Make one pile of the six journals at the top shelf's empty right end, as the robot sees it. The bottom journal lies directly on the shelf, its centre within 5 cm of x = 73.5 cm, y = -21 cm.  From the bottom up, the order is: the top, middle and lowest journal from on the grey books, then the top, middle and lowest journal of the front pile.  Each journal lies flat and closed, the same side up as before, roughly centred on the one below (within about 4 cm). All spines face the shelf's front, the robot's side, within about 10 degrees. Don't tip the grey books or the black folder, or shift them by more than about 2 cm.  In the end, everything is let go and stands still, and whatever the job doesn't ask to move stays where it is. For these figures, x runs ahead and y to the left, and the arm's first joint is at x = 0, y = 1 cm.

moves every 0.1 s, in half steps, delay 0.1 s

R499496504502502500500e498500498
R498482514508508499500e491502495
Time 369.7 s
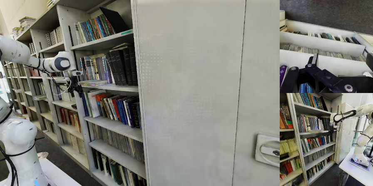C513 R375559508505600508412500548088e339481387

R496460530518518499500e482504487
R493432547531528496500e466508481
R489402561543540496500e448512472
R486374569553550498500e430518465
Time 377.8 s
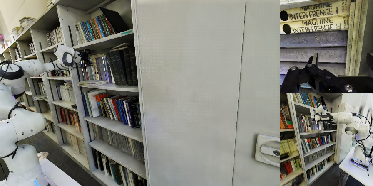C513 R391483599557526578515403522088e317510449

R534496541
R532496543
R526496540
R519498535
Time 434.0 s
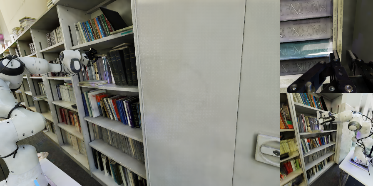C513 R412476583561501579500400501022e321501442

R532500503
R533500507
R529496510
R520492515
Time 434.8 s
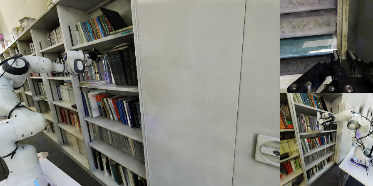C513 R417478584561501580501400500022e326500443

R508488511
R506490511
R505490509
R505492509
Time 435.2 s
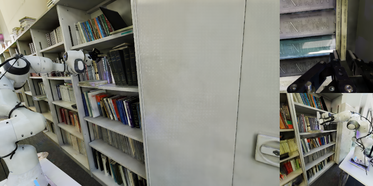C513 R418477585560500580501400500022e327500444

R505496507498500498478
R503500505498500498478
R502504502498500500481
R500502502498500500489
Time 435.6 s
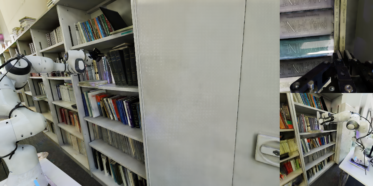C513 R418476586560500580500400500011e327500444

R498500500498500500490
R498500500500500500490
hold
hold
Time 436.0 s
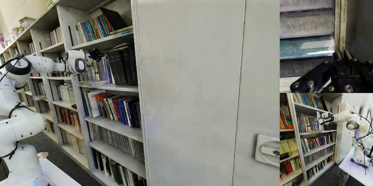C513 R418476586560500580499400501011e328500444

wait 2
R495500493
R490500488500496500490
R486500484
R483498479500494500490
R481500475500494502490
R482500471502492502490
R482500469502492502490
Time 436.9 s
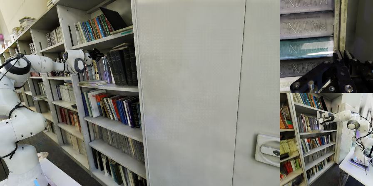C513 R416476585559501581500400502011e328499442

R486502470502494500490
R490502472
R493502477
R495502481
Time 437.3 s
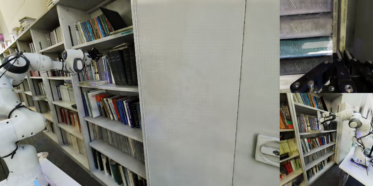C513 R415476583557502582500400502011e328496440

R496502483
R496502483
R496502483
R498502486
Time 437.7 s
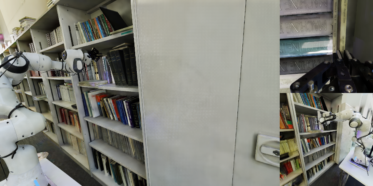C513 R415476583557501582499400501011e328496438

R500500488
R501498492
R503498496
hold
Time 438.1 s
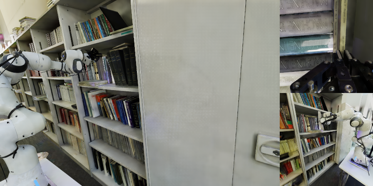C513 R415476581557501582500400501011e329495437

hold
hold
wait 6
R500498502500500500514
R500498502500500500512
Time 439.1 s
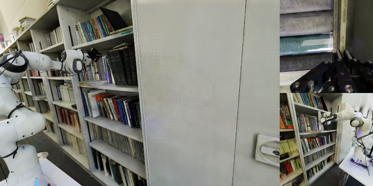C513 R415476581556501583500400501011e329494437

R500498502500500500512
hold
R502504502
R504506503
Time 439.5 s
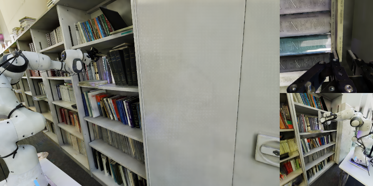C513 R414475581556500583499400500023e329494437

R504506503
R502506502
R501506504
R499506504
R499506504
R485506490
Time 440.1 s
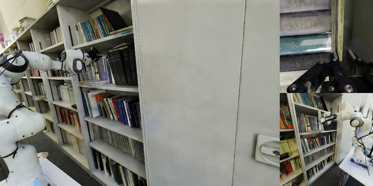C513 R415476581557500583500400501023e328494436

R471504476500502500500
R456504481500504500500
R445506490
R435508515500508500500
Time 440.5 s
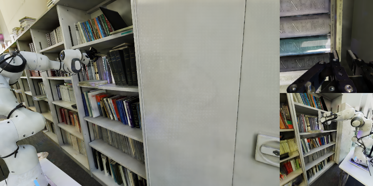C513 R410475580556501583500400501023e324496436

R429508530500510500500e411574543
R438502533502510498500
R440494536503510496500
R449490533505510497500
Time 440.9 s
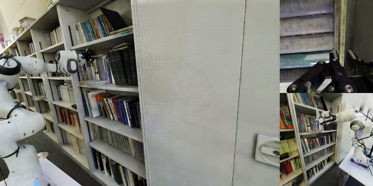C513 R400478586558503582501400503023e316502440

R461486529504510499500
R470484522504508499500
R484482514505508497500
R488480510504506499500
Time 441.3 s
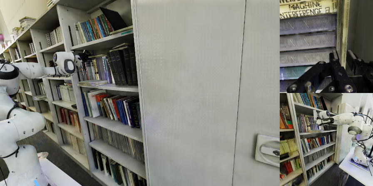C513 R393479590560503580500400503023e310510444

R491480509504504499500
R489480506506504499500
R489480506506502499500
R489480506
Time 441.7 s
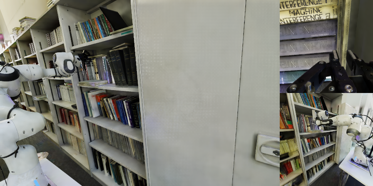C513 R391479593560502580500400503023e309513447

R489480506
R489480504
R494478501
R496478497
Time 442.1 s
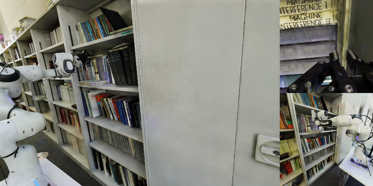C513 R390479595560502580500400503023e309515448

R501478494
R501478492
R501480492
R501484494
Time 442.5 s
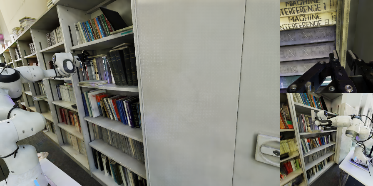C513 R390478594561501580499400501023e309515448

R501490496
R500496498
hold
hold
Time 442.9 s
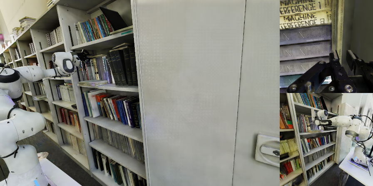C513 R390476594561500579499400500023e309516449

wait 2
R507500507
R512500514500502502500
R517500521
R518500527
R518500529
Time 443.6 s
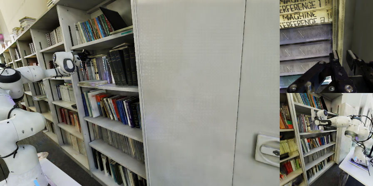C513 R392476595562501578500400501023e310517451

R515500533
R515500535500500500500
R513500534
R508498527
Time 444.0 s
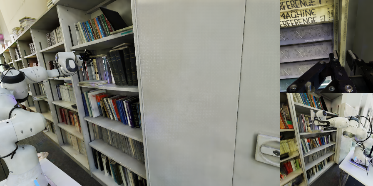C513 R395477599563501578500400501023e313519454

R501498518
R498496512
R495496507
R493496505500496500477
